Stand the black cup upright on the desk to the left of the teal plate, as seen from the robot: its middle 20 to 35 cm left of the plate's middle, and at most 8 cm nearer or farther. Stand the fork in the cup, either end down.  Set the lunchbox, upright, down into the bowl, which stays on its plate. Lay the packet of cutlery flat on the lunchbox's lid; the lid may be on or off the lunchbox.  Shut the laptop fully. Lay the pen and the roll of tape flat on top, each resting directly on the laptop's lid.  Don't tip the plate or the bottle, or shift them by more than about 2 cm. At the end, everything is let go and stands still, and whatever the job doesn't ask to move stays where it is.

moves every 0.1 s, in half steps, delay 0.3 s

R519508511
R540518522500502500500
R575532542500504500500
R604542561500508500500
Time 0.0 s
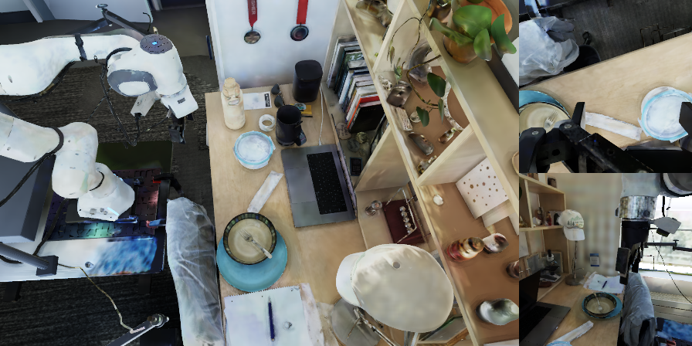C563 R440724402501600497518503598089e322652380

R625550576501512502500
R639556582502514503500
R648558581502514503483
R650558577502516503483
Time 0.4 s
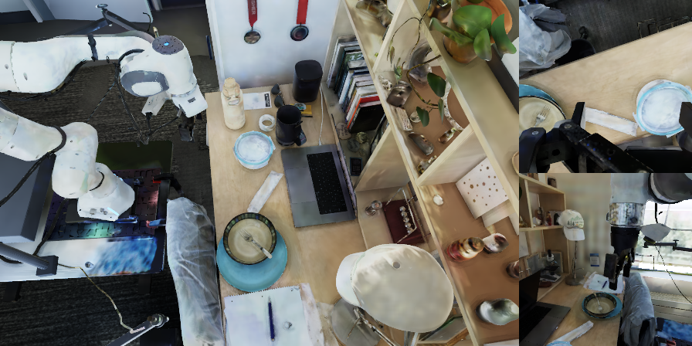C563 R448728407502600497519502598089e331649382

R652558573499516503473
R653558570498518501484
R653560570498518501476
R653562570500518500483
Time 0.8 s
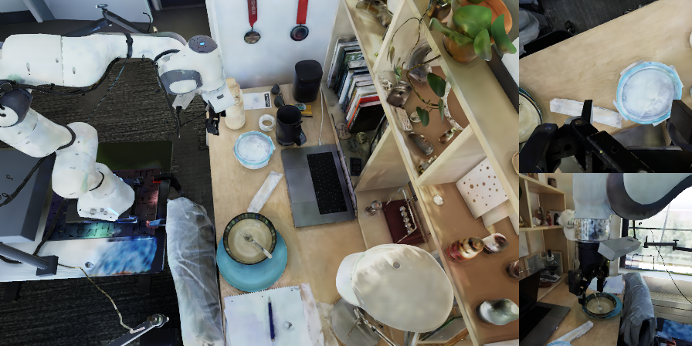C563 R466737419501600499525501597074e353646385

R652566569500516500476
R650568570500516500482
R648572571500516500490
R647574572500514500500
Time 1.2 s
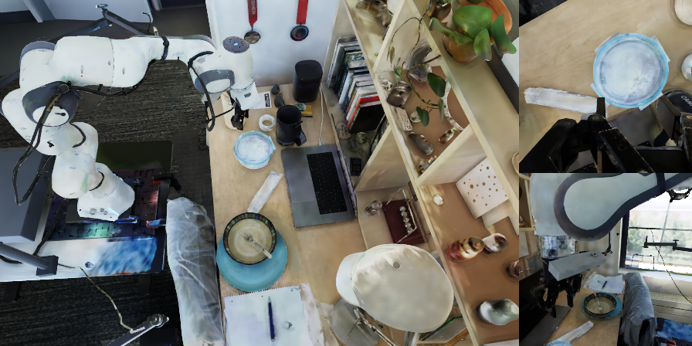C563 R485747429500600499532501595050e377650387

R638570566500512500500
R629566559500512500500
R605552544497510499500
R583538532496508500500
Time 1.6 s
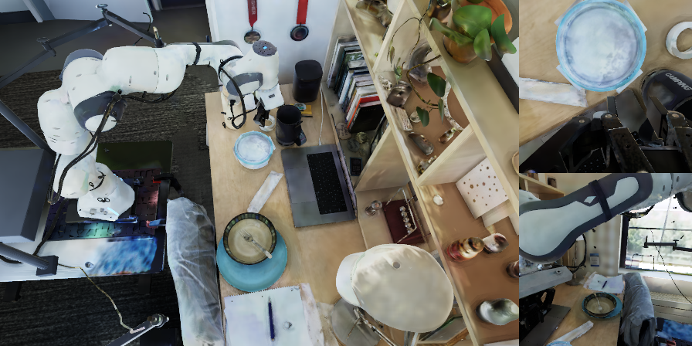C563 R504758439500600501538500593035e398660391

R553518516496506500500
R532502505496506500500
R518494498494504502500
R508490495494504502500
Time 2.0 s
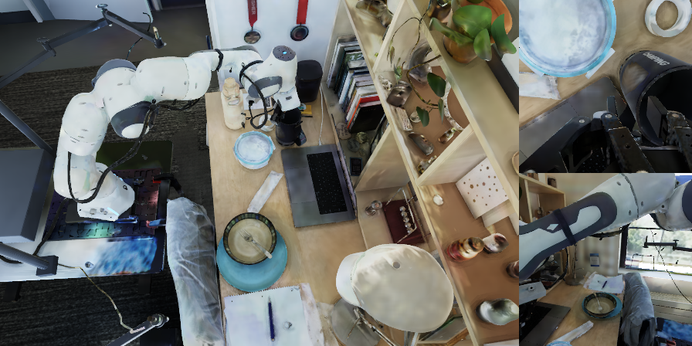C563 R518767446500600503541498591035e411671394

R506492494493504500500
R504494495493504500500
R502496496494502502500
hold
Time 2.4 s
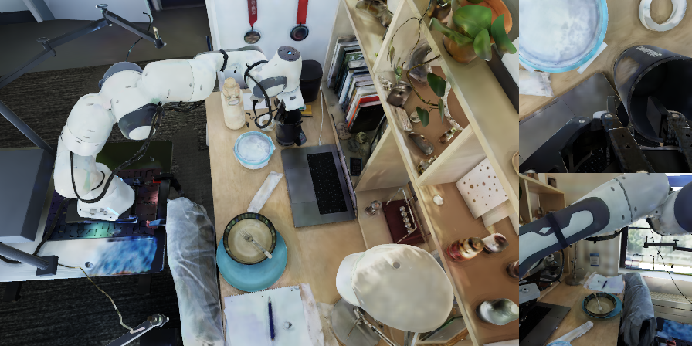C563 R521767447500600503541497591035e414674396

hold
R503502498
hold
hold
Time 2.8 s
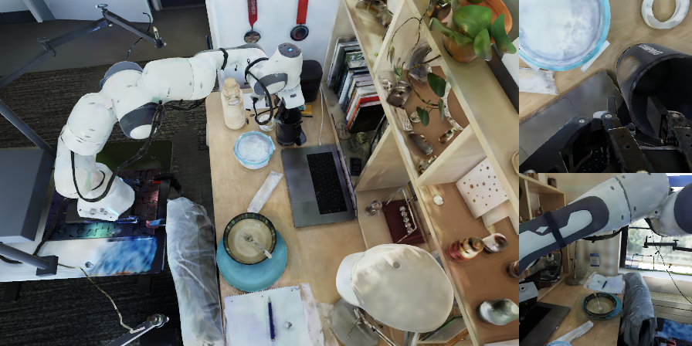C563 R521767447499600500542500591035e414675396

hold
hold
hold
R499514503
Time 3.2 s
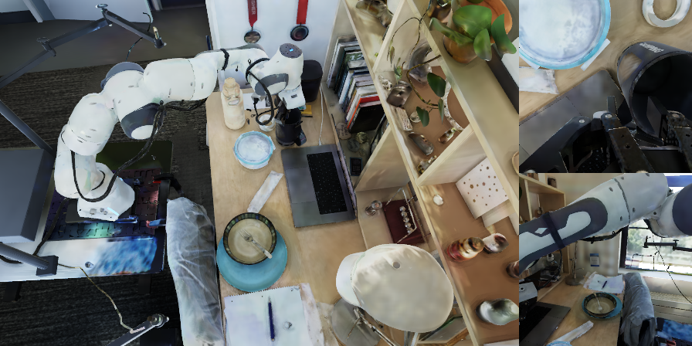C563 R521767446499600500543500590035e415676397

R503530505
R503540505
R506544506
R509538506
R512532507503500493500
R513524506503502493500
R509518503503502493500
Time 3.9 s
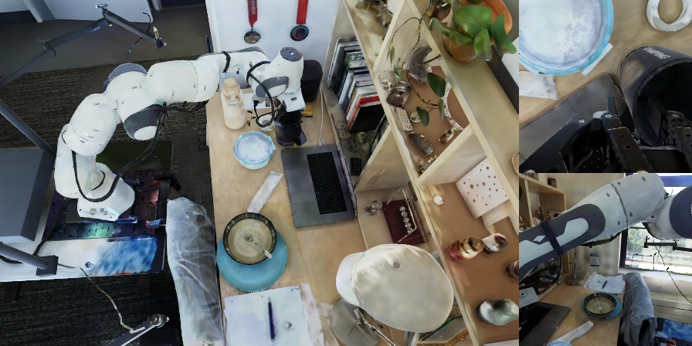C563 R520772446497600499542502591035e416677397

R508516502
R507514503
R506512501501500494489
R504508502501500494489
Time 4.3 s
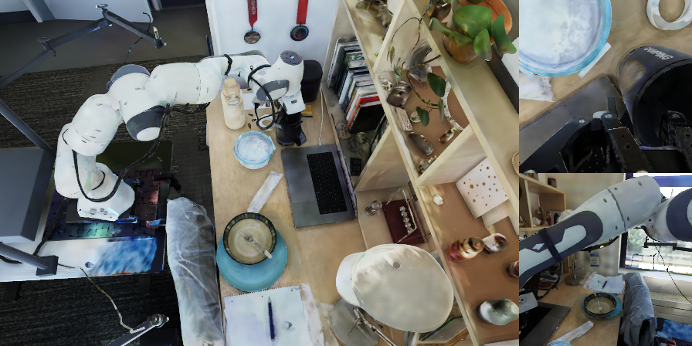C563 R521775447497600499542502591035e417679397

R504506502501500494466
R504506502502500496476
R504506502502500496477
R503506501502500496487
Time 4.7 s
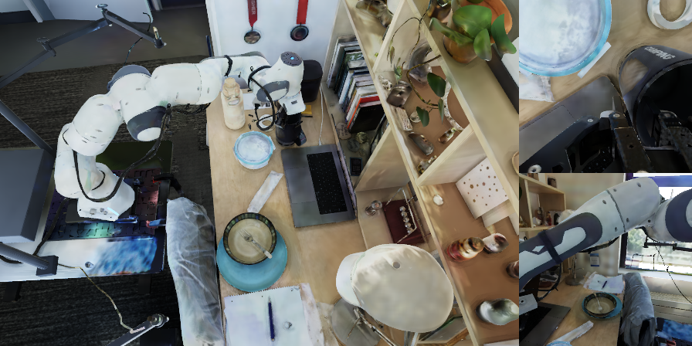C563 R521776447498600499542502591024e417679398

R497506499502500499493
R497506499502500499493
R496506500500500500493
R494506502
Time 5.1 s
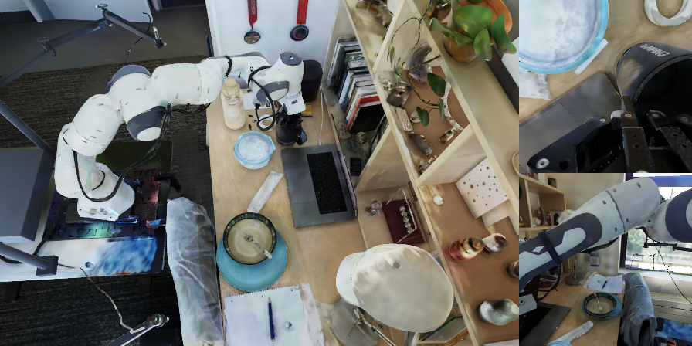C563 R522776447499600500543501591007e417679398

R494506502
R494506502
R494506502
R494506502
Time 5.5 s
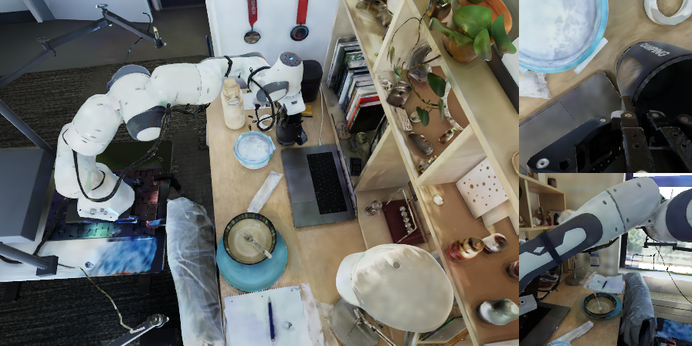C563 R523776447500600500543500591007e417679397

R494506502
R494506502
R494506502
R494506502
R494506502
R494506502
R494506502
R494506502
R494506502
R494506502
R494506502
R494506502
R494478502
R493450500
R489402490
R484356482
R464326452
R447314425
R422346391
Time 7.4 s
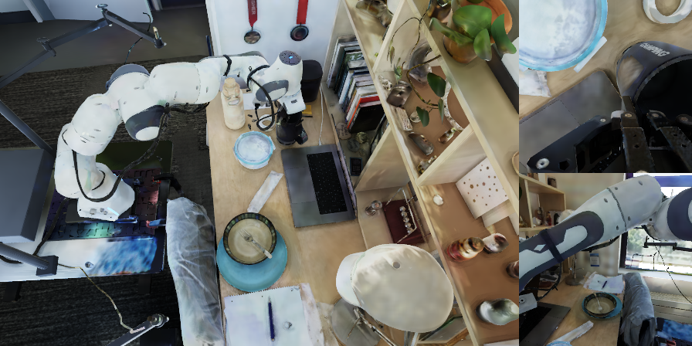C563 R523773447501600500542500591007e416677397

R400384364504498507493
R381426349504496507493
R368450345504494507493
R361464352504494502493
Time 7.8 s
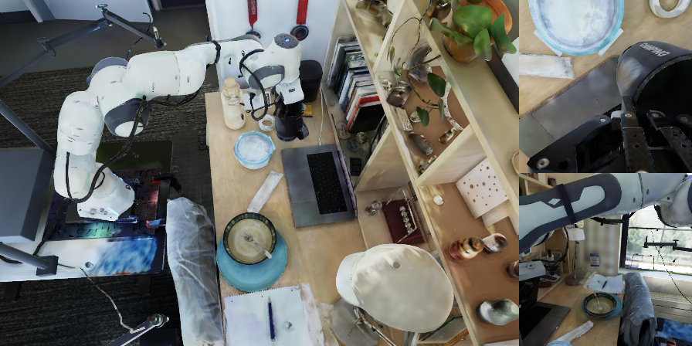C563 R519751437503600498544500590007e407667393

R356468362504494500493
R349472376504494500493
R341472386506494498493
R350498404505494497493
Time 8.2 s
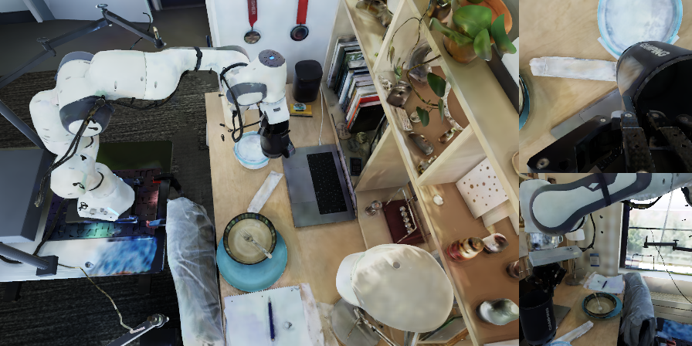C563 R504746413499600498545502589007e390655385

R361522418507494496493
R392562444506494494493
R418590462504494495493
R451592484505494497493
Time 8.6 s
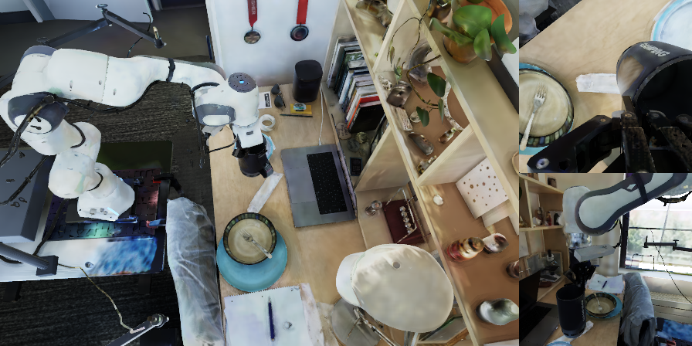C563 R483748394498600498545503589007e371648382

R475582495505494497493
R497556499505494497493
R511540502505494497493
R520524501503494498493
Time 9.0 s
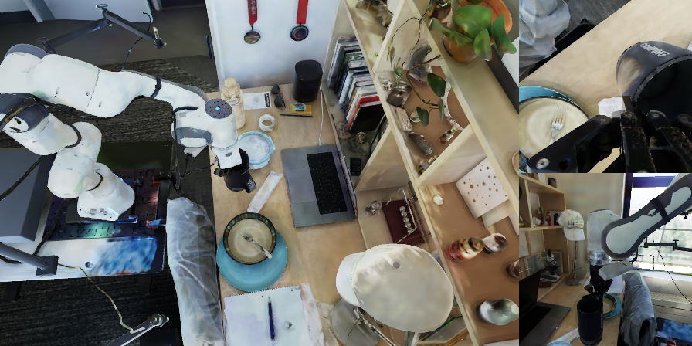C563 R470764387498600498545502589007e363646382

R523516502503494498493
R525506503503494498493
R524502501503494498493
R524496501503494498493
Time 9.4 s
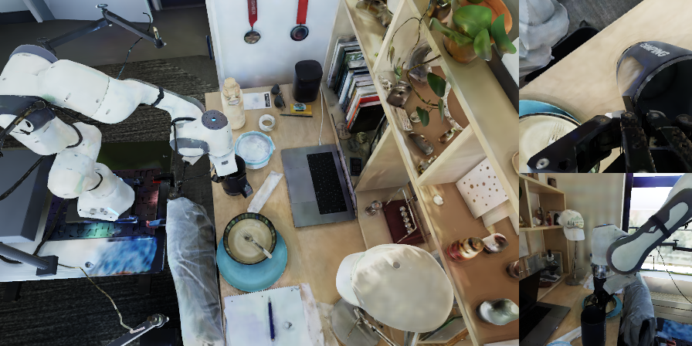C563 R467774387499600499545502589007e366646382

R523498502502494499493
R521498503502494499523
R521498503502494499523
R521498503503494501522
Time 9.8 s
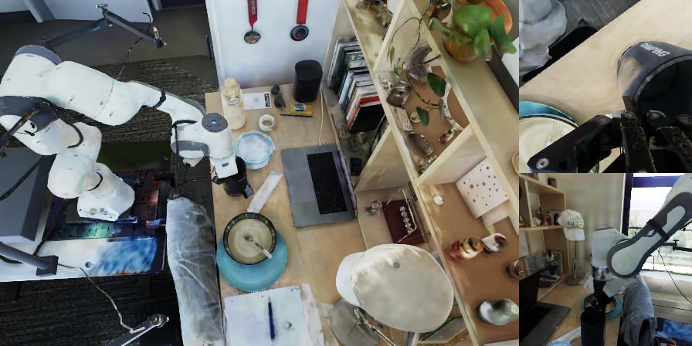C563 R467776386500600499545501590007e367647381

R518494502503494501513
R520490501
R520488501
R520488501
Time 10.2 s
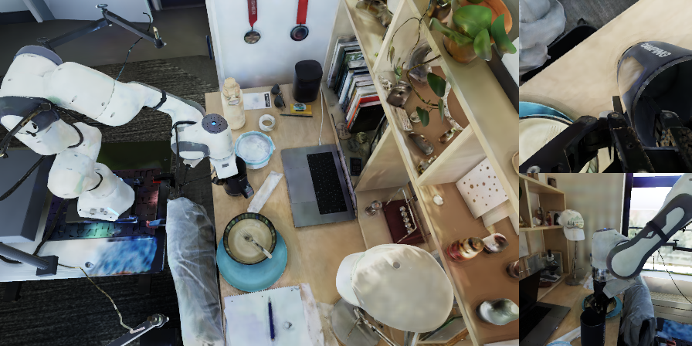C563 R468777387500600499545501590028e368647381

R517490504
R510494505
R504498507
R499500506
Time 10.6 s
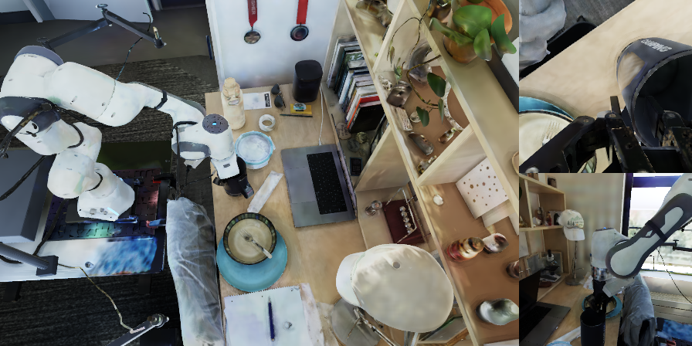C563 R469776386501600500543500590030e368647381

R495500503
R494498502
R494498499
R496498498
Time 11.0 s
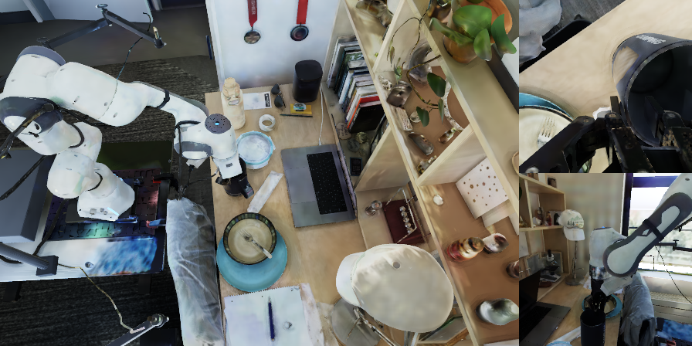C563 R471776387501600501542499591030e369647381

hold
hold
hold
hold
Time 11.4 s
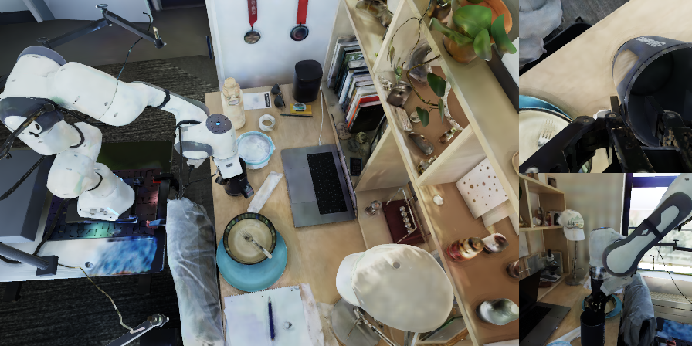C563 R470776387500600501542500591030e369647381

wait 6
R498470501
R498442501
R507424488501502502500
R518416476503504501500
R542444440506510506500
R564476408511514510500
R585516381514520515500
